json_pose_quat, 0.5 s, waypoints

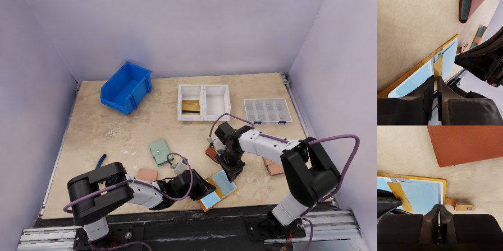R 188 -170 20, -10 13 -99, 49 -86 -16, 0. L 153 -91 18, 40 -67 -62, 32 -53 79, 4. Camera -90 3 864, 54 -2 -84, -5 -100 -1
{"right": {"position": [0.188, -0.170, 0.020], "rotation": [0.075, -0.963, -0.258, 0.030], "gripper": 0.000}, "left": {"position": [0.153, -0.091, 0.018], "rotation": [0.421, 0.867, 0.241, 0.115], "gripper": 0.004}}

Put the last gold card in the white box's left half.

{"right": {"position": [0.187, -0.169, 0.013], "rotation": [0.079, -0.961, -0.263, 0.030]}, "left": {"position": [0.146, -0.079, 0.019], "rotation": [0.421, 0.867, 0.242, 0.116], "gripper": 0.000}}
